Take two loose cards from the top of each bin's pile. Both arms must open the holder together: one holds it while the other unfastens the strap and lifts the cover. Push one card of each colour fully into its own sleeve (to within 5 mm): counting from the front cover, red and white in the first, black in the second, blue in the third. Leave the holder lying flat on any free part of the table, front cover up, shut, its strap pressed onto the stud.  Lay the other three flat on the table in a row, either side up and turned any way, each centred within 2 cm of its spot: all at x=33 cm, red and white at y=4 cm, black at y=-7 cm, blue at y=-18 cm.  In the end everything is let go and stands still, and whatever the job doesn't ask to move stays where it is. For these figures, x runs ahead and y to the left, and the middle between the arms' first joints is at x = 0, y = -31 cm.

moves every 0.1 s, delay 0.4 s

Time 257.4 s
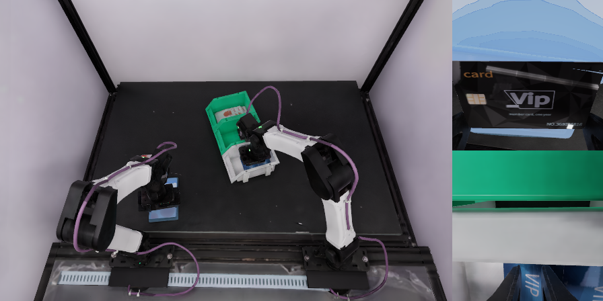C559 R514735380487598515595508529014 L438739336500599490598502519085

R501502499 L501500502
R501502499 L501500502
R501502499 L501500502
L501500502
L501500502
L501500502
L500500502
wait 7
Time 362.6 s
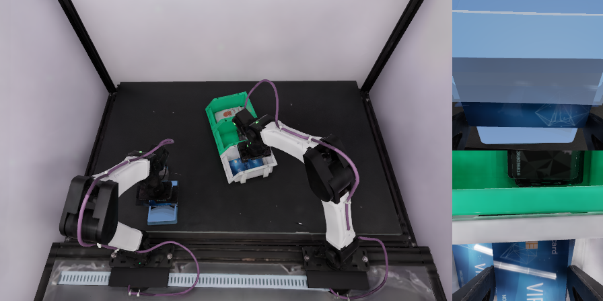C559 R516727382498598521597497525053 L436738339500599488600500506085

R502498495
R502498496
R500498497
R499498498
R498498499
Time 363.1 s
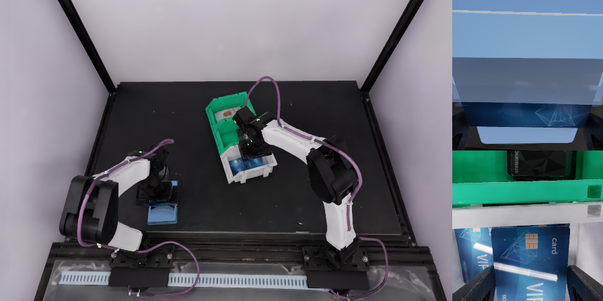C559 R517725381499598520597496524053 L436738339500599488600500506085

R498498500
R498498501
hold
hold
hold
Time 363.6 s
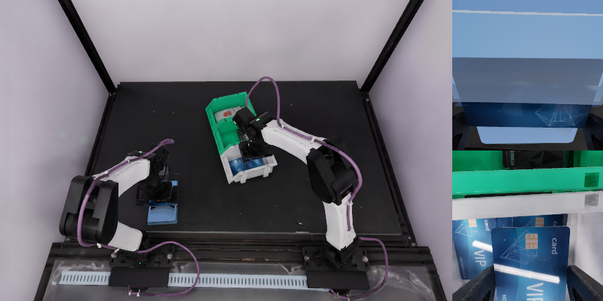C559 R517725380501598518597495524053 L436738339500599488600500506085

hold
R502490497498499499500
R505480494497499498500
R502472496
R500470497498499500500
R492479497499493501500
R486489496499487501500
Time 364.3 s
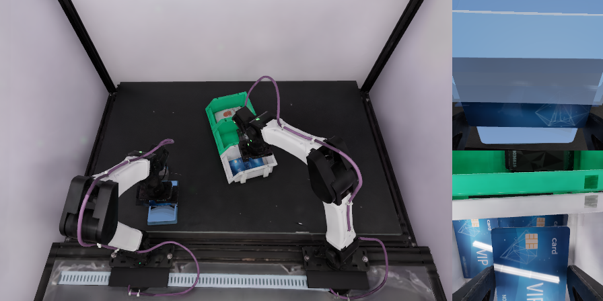C559 R517724380501598519597495524053 L436738339500599488600500506085

R477501494498480501500
R470508494498475501500
R466515494497472501500
R465523494496470500500
R465529495495469499500
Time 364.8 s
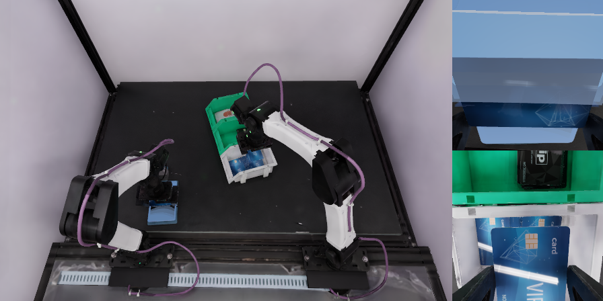C559 R514713381498598521596496528053 L436738339500599488600501506085

R465531496495469498500
R464529497496469499500 L500500500500500500504
R463527496496469500500
R464527495496469500500
R465528494496469500500
